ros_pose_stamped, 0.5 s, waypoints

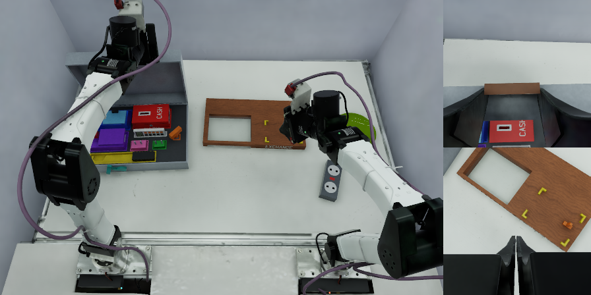R 340 -167 193, 64 50 -59, 57 -82 -8, 0. L 526 242 311, 92 4 -40, 4 -100 0, 60. Camera -166 6 976, 49 0 -87, 1 -100 0
right_pose: {position: {x: 0.3400, y: -0.1666, z: 0.1927}, orientation: {x: -0.855, y: -0.249, z: -0.423, w: 0.167}}
right_gripper: {position: 0.0000}
left_pose: {position: {x: 0.5261, y: 0.2419, z: 0.3105}, orientation: {x: -0.837, y: -0.017, z: -0.547, w: 0.011}}
left_gripper: {position: 0.0600}

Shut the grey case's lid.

right_pose: {position: {x: 0.3400, y: -0.1665, z: 0.1928}, orientation: {x: -0.855, y: -0.249, z: -0.424, w: 0.167}}
left_pose: {position: {x: 0.4565, y: 0.2388, z: 0.3028}, orientation: {x: -0.844, y: -0.025, z: -0.535, w: 0.018}}
left_gripper: {position: 0.0543}
